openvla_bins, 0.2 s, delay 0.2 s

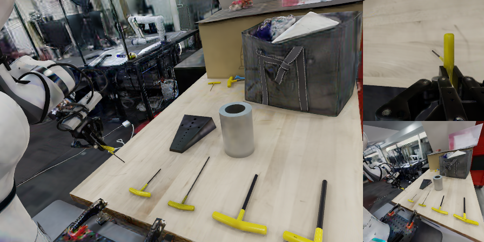R -271 87 823, 48 68 55, -44 73 -52, 12. Camera 505, -20 -86 -47

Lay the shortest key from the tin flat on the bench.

129 149 120 117 126 142 0
